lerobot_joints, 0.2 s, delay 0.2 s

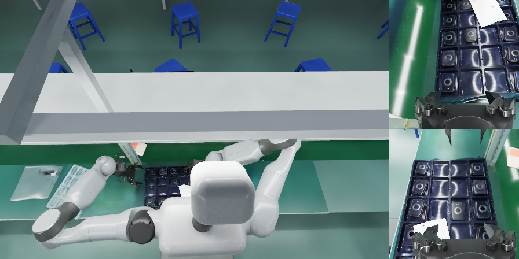R joints 43 61 -105 121 81 -20 0, 301 73 160, 0 53 -85, 100 4 3, 89. L joints 116 -3 -59 -107 -20 -1 55, 318 325 148, 9 -51 -86, -100 -1 -10, 89. Camera -95 41 1456, 49 -3 -87, -3 -100 1
{"right_j1.pos": 43.4, "right_j2.pos": 61.2, "right_j3.pos": -104.5, "right_j4.pos": 120.5, "right_j5.pos": 81.2, "right_j6.pos": -20.4, "right_j7.pos": 0.0, "right_grip.pos": 100, "left_j1.pos": 115.5, "left_j2.pos": -2.7, "left_j3.pos": -59.2, "left_j4.pos": -107.1, "left_j5.pos": -19.9, "left_j6.pos": -0.5, "left_j7.pos": 54.6, "left_grip.pos": 99}

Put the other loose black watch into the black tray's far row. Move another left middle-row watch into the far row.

{"right_j1.pos": 43.6, "right_j2.pos": 61.1, "right_j3.pos": -104.6, "right_j4.pos": 120.4, "right_j5.pos": 81.2, "right_j6.pos": -20.3, "right_j7.pos": 0.0, "right_grip.pos": 100, "left_j1.pos": 115.5, "left_j2.pos": -2.7, "left_j3.pos": -59.2, "left_j4.pos": -107.1, "left_j5.pos": -19.9, "left_j6.pos": -0.5, "left_j7.pos": 54.6, "left_grip.pos": 100}
